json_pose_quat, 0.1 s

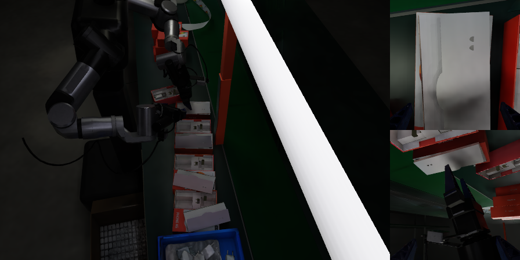R 234 -253 247, 40 68 -62, -87 50 -1, 79. L 325 -93 102, 33 -4 -94, -13 -99 0, 87. Camera 181 -1111 1177, 10 61 -78, 99 -16 0
{"right": {"position": [0.234, -0.253, 0.247], "rotation": [0.381, -0.450, 0.778, 0.217], "gripper": 0.079}, "left": {"position": [0.325, -0.093, 0.102], "rotation": [0.012, 0.984, -0.063, 0.166], "gripper": 0.087}}

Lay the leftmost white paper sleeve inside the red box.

{"right": {"rotation": [0.382, -0.449, 0.778, 0.217], "gripper": 0.080}, "left": {"position": [0.335, -0.094, 0.085], "rotation": [0.011, 0.987, -0.060, 0.149], "gripper": 0.088}}
